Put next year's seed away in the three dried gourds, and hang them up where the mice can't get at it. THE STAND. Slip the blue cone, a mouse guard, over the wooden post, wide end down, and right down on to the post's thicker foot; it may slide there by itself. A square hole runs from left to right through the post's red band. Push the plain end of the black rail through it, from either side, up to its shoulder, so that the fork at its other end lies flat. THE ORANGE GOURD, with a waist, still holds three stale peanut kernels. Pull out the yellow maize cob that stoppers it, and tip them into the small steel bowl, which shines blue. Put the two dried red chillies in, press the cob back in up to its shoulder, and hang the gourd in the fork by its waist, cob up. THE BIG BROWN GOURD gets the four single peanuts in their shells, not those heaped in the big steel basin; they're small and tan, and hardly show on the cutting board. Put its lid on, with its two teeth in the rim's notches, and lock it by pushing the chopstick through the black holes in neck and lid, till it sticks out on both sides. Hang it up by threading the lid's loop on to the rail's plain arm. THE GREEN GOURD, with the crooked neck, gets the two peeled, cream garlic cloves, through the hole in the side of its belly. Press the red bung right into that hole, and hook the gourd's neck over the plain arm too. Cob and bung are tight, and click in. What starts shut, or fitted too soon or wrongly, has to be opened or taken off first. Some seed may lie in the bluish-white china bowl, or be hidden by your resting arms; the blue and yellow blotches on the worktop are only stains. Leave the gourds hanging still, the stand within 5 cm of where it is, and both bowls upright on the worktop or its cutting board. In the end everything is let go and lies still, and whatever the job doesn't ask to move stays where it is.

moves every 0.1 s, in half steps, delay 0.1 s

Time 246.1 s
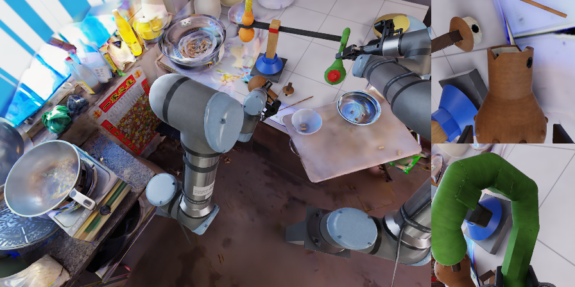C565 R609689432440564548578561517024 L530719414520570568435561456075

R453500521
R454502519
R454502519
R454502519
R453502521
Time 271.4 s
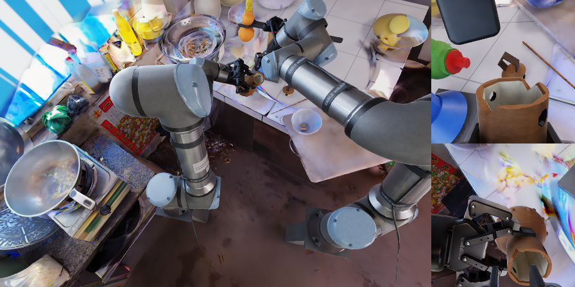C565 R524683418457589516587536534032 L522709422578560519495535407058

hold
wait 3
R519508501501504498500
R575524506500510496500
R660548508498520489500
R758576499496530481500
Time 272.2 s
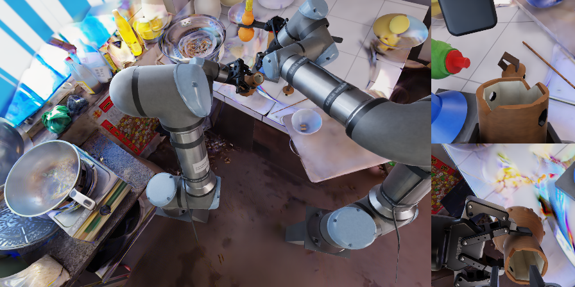C565 R529684419459589517588535532032 L522709422578560519495535407058

R729568497496526483500
R801588471493536478500
R730568471493528484500
R802588435491536479500
R733568442491528484500
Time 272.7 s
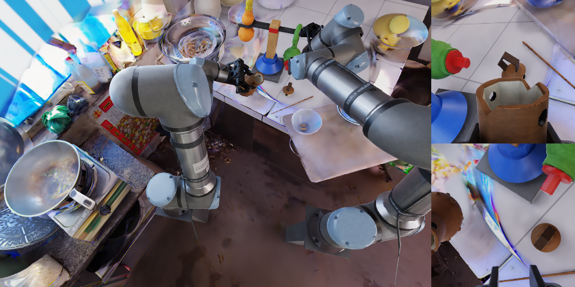C565 R568695417470593520595527517032 L522709422578560519495535407058

R806590396487538478500
R736570411489528483500
R799590354485538479500
R728568378487530484500
R777586318481538482500
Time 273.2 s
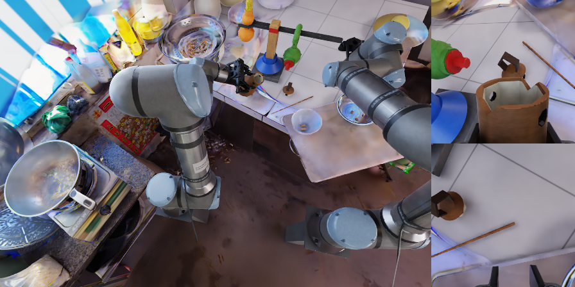C565 R609707402483597518598517498032 L522709422578560519495535407058

R708566351486528486500
R741580293481536484500
R678562335485528488500
R696572282479534488500
R643554330484526492500
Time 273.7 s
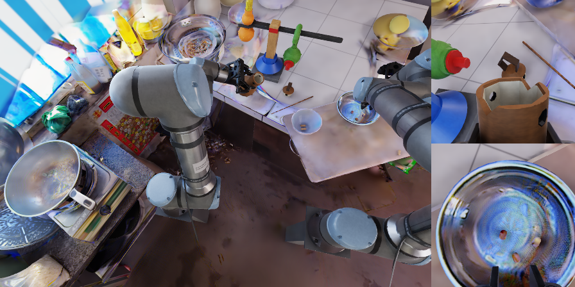C565 R640717379493599513598510482032 L522709422578560519495535407058

R650562290480528490500
R640562273479530492500
R607550314483524493500
R590546323484522496500
R562534361488516498500
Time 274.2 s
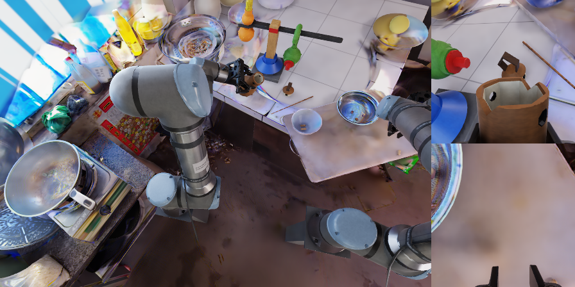C565 R662725349498600504594503467032 L522709422578560519495535407058

R540524402490512498500
R524516438494508498500
R513508466
R505506482
R504502491
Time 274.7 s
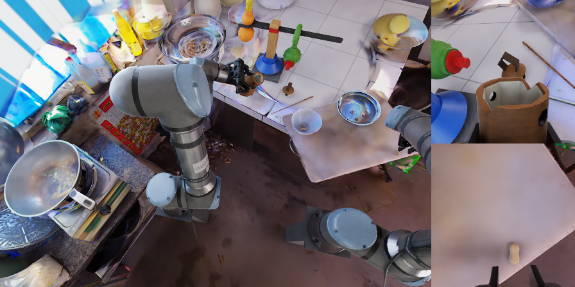C565 R668729335500600500592500462032 L522709422578560519495535407058

R502502494
hold
hold
hold
hold
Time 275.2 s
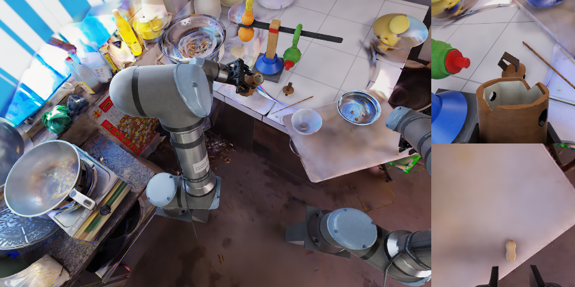C565 R669729334500600499592500461032 L522709422578560519495535407058

hold
R501510509500498500500
R503520514499496502500
R505530519
R505538519
R504542519500496500500
R503544514
R501538509
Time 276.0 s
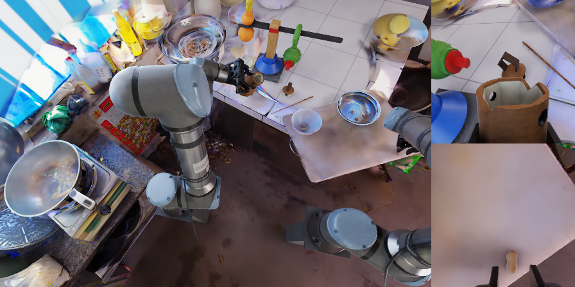C565 R669733336500600499593500462032 L522709422578560519495535407058

R499534504
R499524502
R499516502
R499510502
R497506501
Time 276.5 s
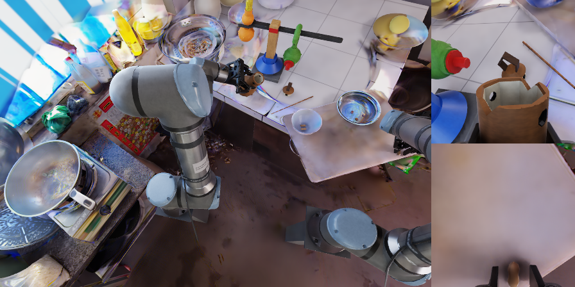C565 R670738337500600499593500463032 L522709422578560519495535407058

hold
hold
R500500500500500500468
R500500500500500500468
R500498500500500500468
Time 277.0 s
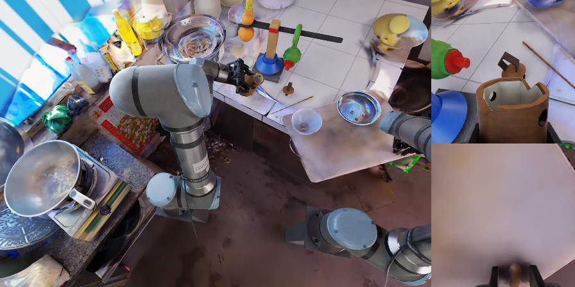C565 R669738337500600499593500463032 L522709422578560519495535407058

hold
R489454506501496503482
R478410513504492506490
R469400518506490507490
R463406522506488507490
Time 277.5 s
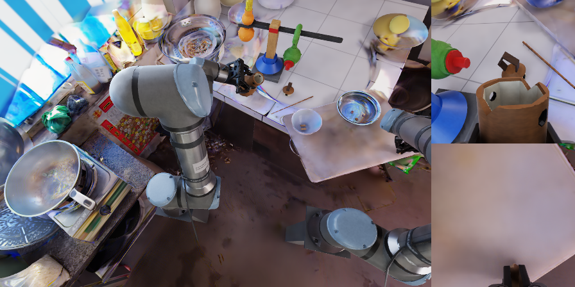C565 R668733338499600500594501465011 L522709422578560519495535407058

R471434519505490504490
R480458514503494503490
R488476508
R494486504
R497492503
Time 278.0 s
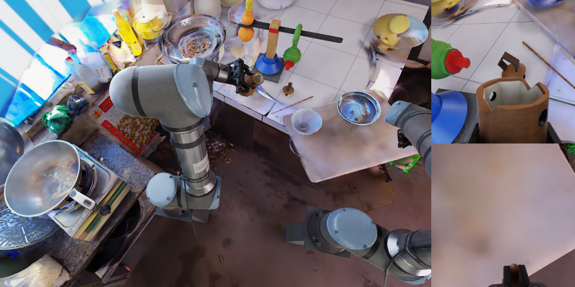C565 R664725340497600501595504469011 L522709422578560519495535407058

R499494502
R501496503
hold
hold
hold
